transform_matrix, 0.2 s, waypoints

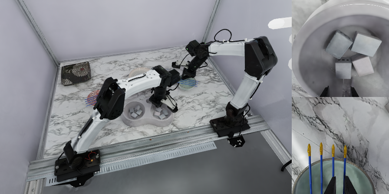R 325 -258 78, 16 32 -93, 85 -53 -4, 12. L 182 -49 60, 5 -3 -100, -59 81 -5, 27. Camera -263 151 768, 58 -16 -80, -27 -96 0
right matrix: 0.504 0.849 0.159 0.325 0.788 -0.527 0.318 -0.258 0.354 -0.035 -0.935 0.078; gripper: 0.012
left matrix: -0.807 -0.588 0.050 0.182 -0.590 0.807 -0.031 -0.049 -0.022 -0.055 -0.998 0.060; gripper: 0.027

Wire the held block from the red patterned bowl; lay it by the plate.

right matrix: 0.500 0.837 0.221 0.332 0.783 -0.546 0.298 -0.261 0.371 0.024 -0.928 0.089; gripper: 0.011
left matrix: -0.812 -0.582 0.040 0.181 -0.582 0.813 -0.002 -0.047 -0.032 -0.025 -0.999 0.041
